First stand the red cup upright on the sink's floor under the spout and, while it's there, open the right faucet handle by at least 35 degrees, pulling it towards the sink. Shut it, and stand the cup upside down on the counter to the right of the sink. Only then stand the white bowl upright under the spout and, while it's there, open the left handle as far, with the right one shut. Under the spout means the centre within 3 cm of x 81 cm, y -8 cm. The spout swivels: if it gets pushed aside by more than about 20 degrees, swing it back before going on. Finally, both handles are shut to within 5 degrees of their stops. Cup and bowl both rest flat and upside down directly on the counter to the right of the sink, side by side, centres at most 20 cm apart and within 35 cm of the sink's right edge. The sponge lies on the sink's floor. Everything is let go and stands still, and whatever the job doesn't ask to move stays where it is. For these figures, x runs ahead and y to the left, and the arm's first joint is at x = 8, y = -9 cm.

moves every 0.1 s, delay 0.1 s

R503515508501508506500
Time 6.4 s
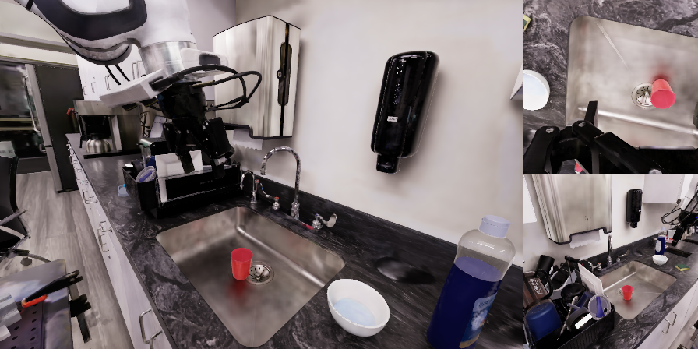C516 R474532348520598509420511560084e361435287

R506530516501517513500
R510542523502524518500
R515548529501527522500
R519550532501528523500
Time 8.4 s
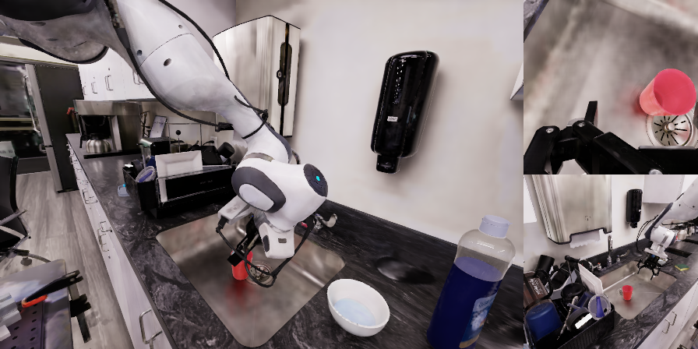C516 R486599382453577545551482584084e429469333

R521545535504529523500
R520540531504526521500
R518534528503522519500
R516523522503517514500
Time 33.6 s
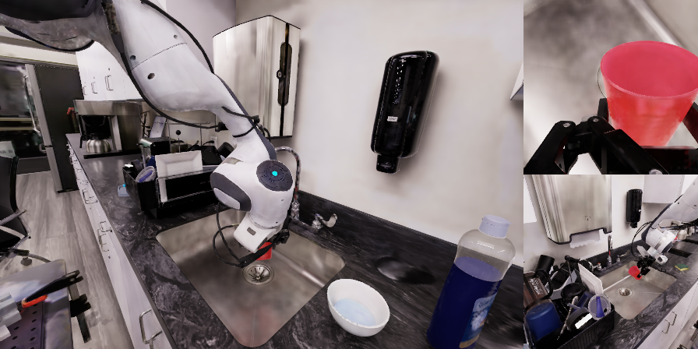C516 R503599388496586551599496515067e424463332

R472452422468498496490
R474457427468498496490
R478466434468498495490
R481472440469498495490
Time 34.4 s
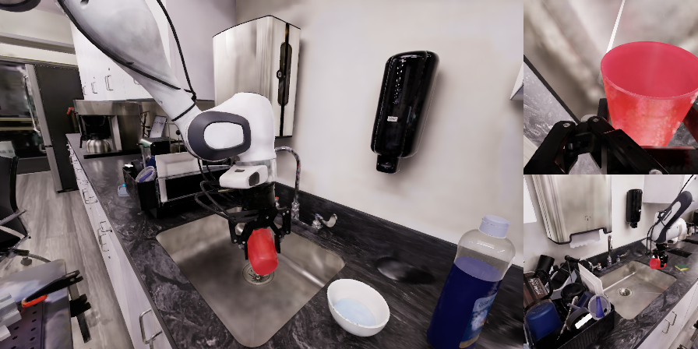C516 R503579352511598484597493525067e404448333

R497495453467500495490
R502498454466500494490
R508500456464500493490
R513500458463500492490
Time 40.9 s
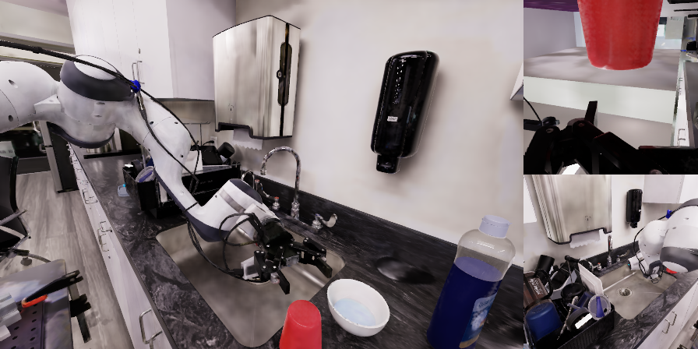C516 R526570326540503409591497540084e403497373

R486489520540504514500
R489498519540506511500
R493507518539508506492
R497514518538509504492
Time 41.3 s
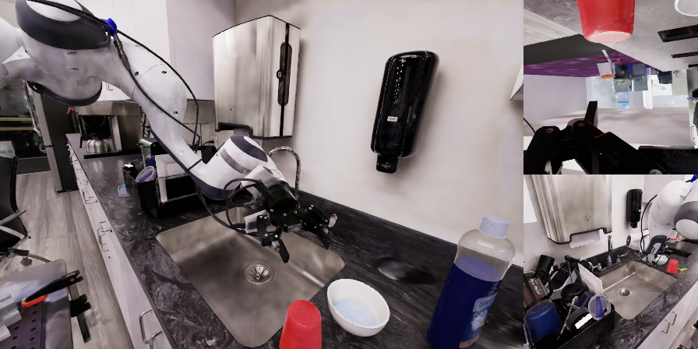C516 R526562331534537414594491534083e403475365

R500518519537511501490
R504518521536512499500
R507518522535513497492
R509518522534514495495
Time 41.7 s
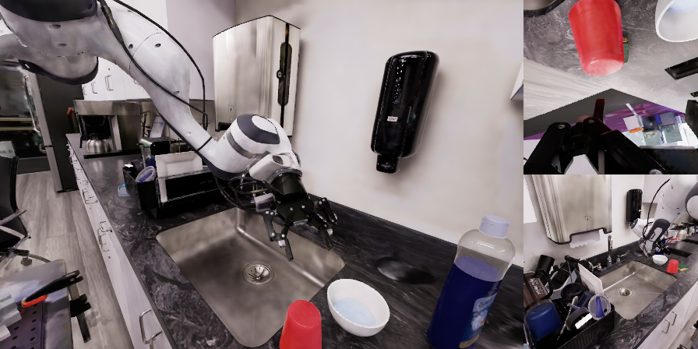C516 R527565334525564427597481516072e408467356

R509518522533516493491
R510518521533517492500
R510518522533517492492
R510517521532517492500
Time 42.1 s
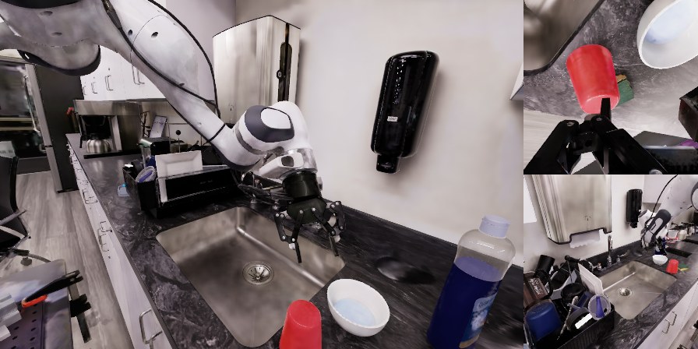C516 R531569338519582446596473493062e413464349

R510516521532518491492
R510515521532518491495
R507514520529516492493
R503512517525514493500
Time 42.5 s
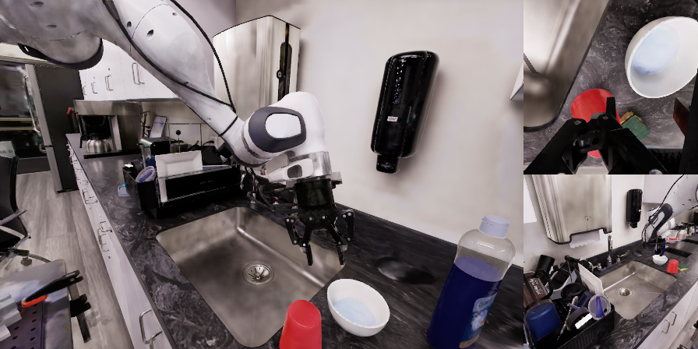C516 R537574341519593468590470467053e417463343

R499509515520511495500
R496507514516508496500
R494504512511505497500
R492503510507503498500
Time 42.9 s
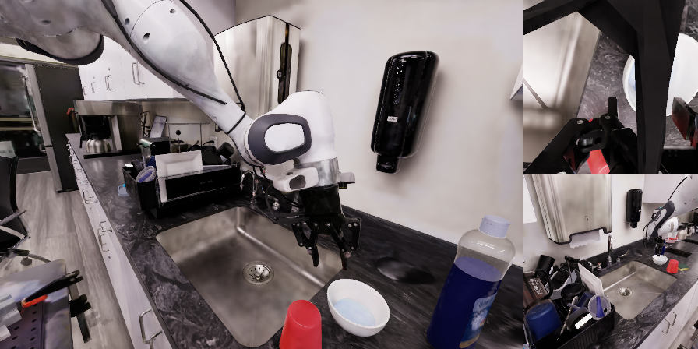C516 R539576343521596482584473453050e420463339

R491502509505502498500
R491502508505501499500
R491502507505501499500
R492502507504501499500
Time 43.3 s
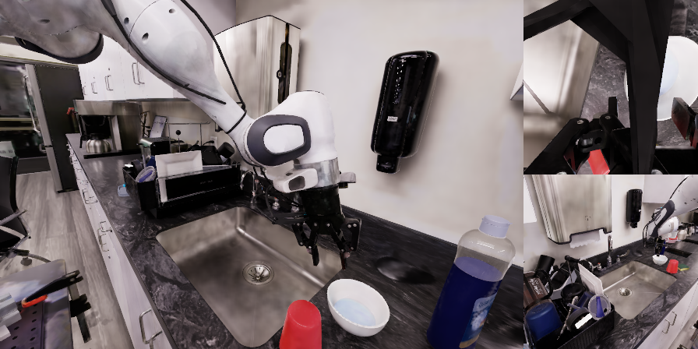C516 R539576344521596484583474452050e420462339

R493501505503501499500
R494500503
R496500502
R498500501
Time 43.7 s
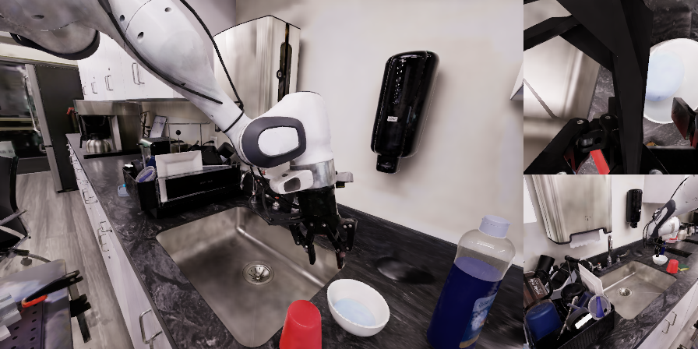C516 R538577345522597486583475450050e419461338

hold
hold
hold
hold
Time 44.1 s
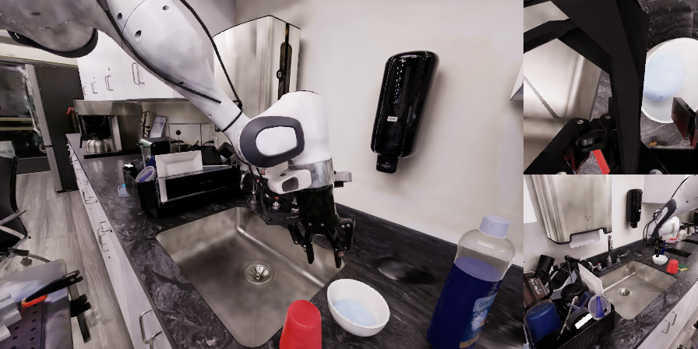C516 R537577346522597487583475450050e418461338

hold
R502500498
R502500498
R505513496
R508525495
R511537493
R514546492
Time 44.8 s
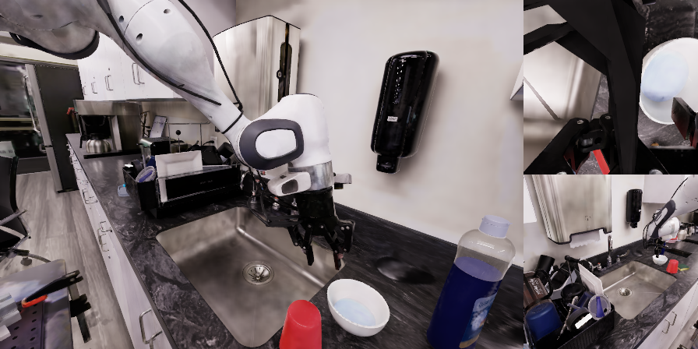C516 R537579345522597487582475449050e419462339

R516549492
R519549494
R518534497
R516521500
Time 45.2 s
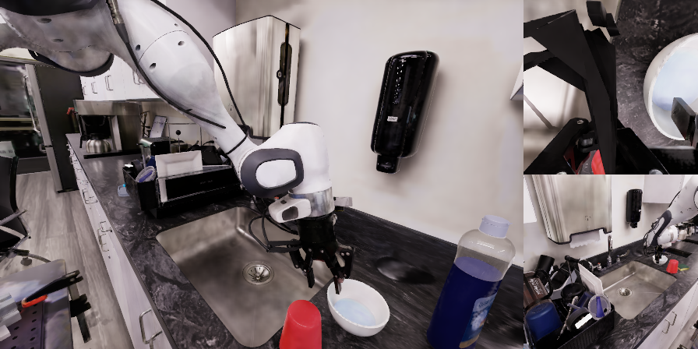C516 R538592342522597485581474448050e424468340

R513510503501497500460
R511504504501497500460
R509503504501497500460
R507503502501498501461
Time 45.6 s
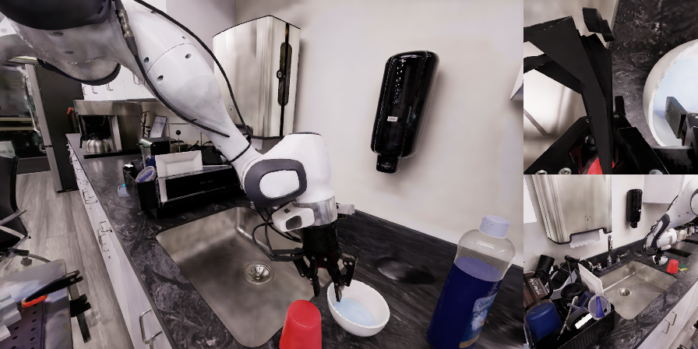C516 R540595342522596486582474449034e426471341

R504504500501499501470
R502504500500499501480
R500503500500500501489
hold
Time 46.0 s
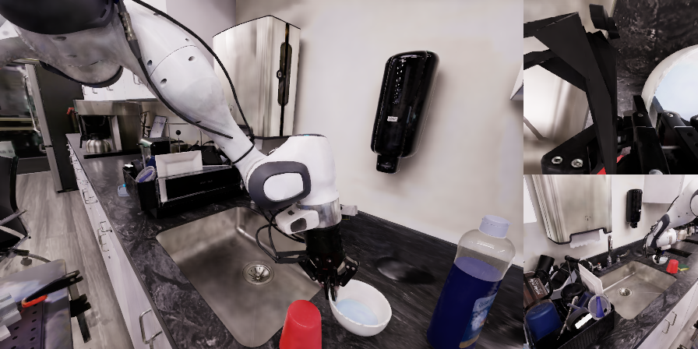C516 R542595342522597487583474450005e428472340

R497501500
R497501500
R497501500
R497501500
R497501500
R497501500
R492478507
R487455514
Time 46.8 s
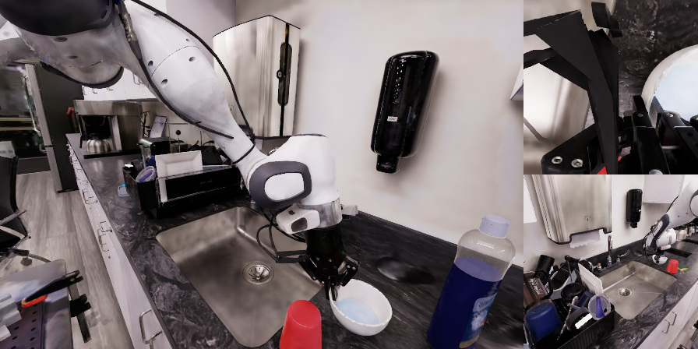C516 R542595343522597487583474450005e427472340

R473456535
R462461553
R450476564499500498496
R444489565498499498496
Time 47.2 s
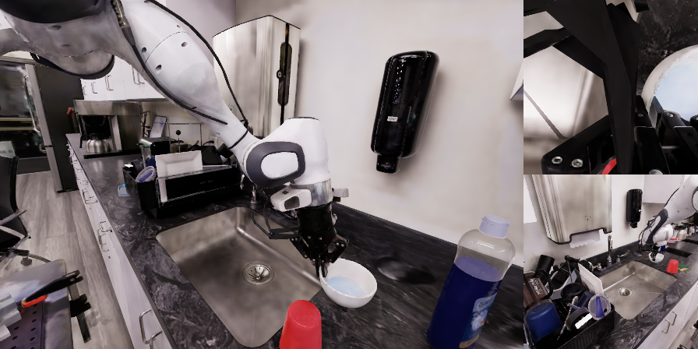C516 R537588355520597489583477450005e422468343

R444499561498494498496
R448503557498489497496
R454507553499480496496
R458510552500474495496
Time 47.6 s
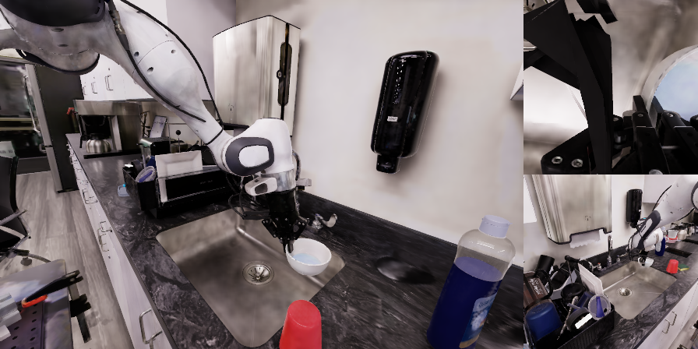C516 R520591378519597489588478457005e413466351

R463512548501469495496e484492505
R467512543501466495496e488493503
R472511538501465495496
R476512535501464495496
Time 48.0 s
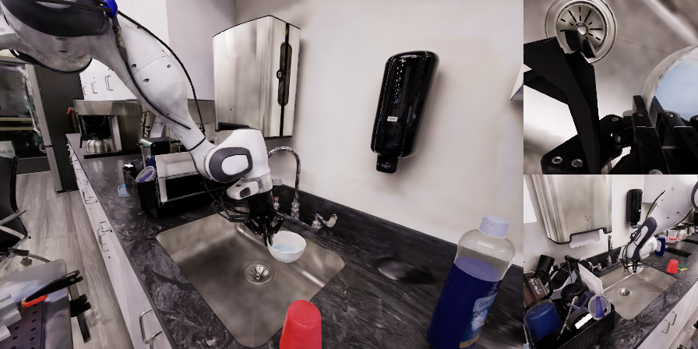C516 R508599394522597496596477485005e410467354

R479514534502464495496
R481516533502463495496
R483516533502463494496
R483516533502463494496
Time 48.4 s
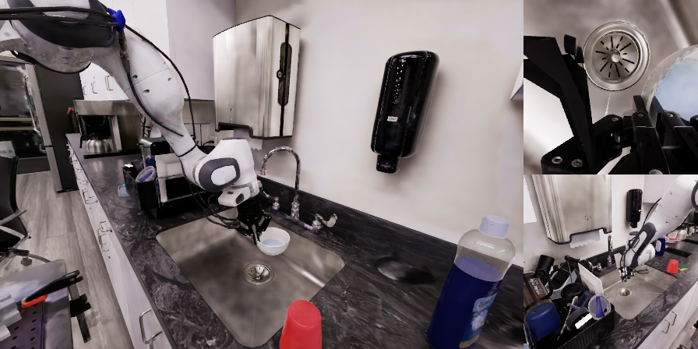C516 R499606406522597505596477519005e411469354

R483518535502463494496
R482520536502463495496
R486533534502467495496
R490546532503471495496
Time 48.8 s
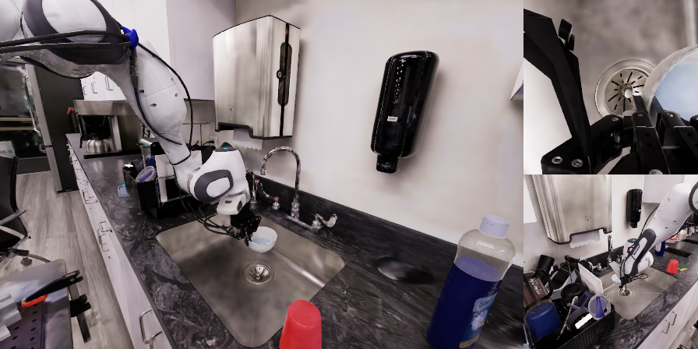C516 R491614416519597513583477551005e416473354

R499548523503480495496
R505547516503488495496
R510534512503493495496
R511521511503496495496
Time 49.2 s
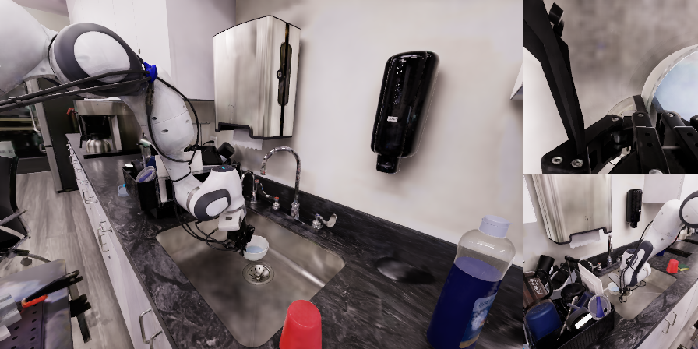C516 R487630419516597517573477565005e422483356

R510506512503496495496
R506501509502497496495
R504501506501497496536
R503501505501497497536
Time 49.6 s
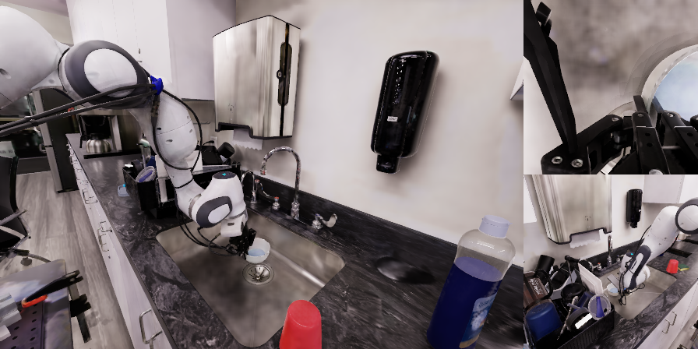C516 R489633421518597518572475565005e423488357

R502501505501497497534
R503499505501497496525
R503498505502498497516
R502498503501499498507
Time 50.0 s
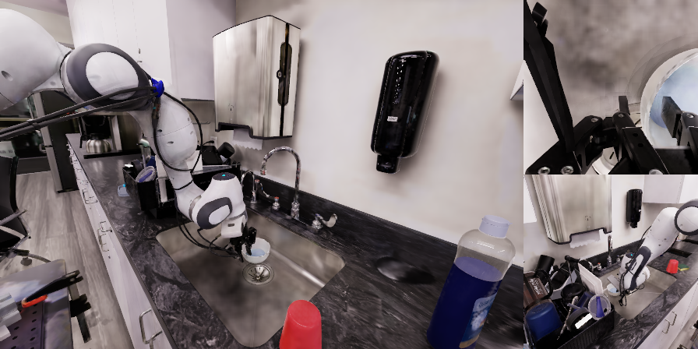C516 R489633422519596519570473566036e423488357

R501498501
R501498500
hold
hold
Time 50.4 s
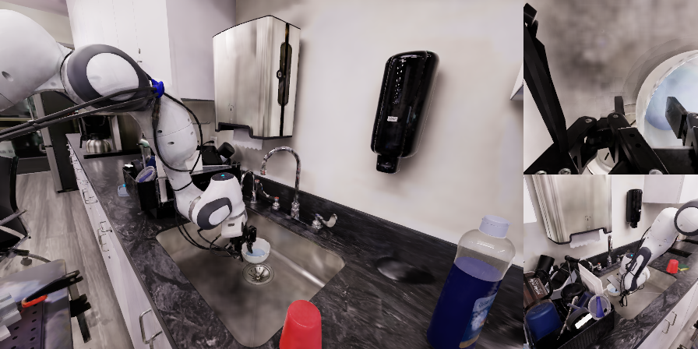C516 R489633423520596520569472567040e423489357

hold
hold
hold
R495472494500500499500
